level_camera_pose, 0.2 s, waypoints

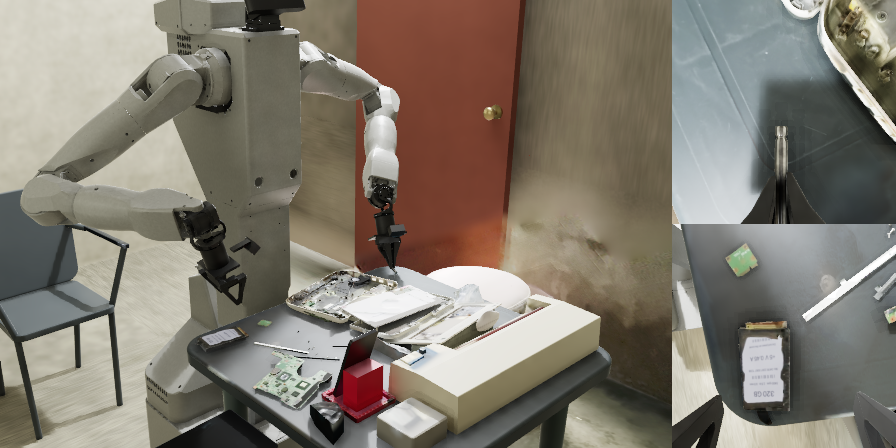R -252 754 1586, 24 96 18, 55 2 -84, 80. L 165 858 2003, 15 86 -48, -96 1 -28, 6. Camera 894, 0 34 94, 100 0 0
R437689646524596518555502416080 L541715751515586452404501472006

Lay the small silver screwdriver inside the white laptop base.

R436688646522596517556503417080 L541712751515586452404500471000
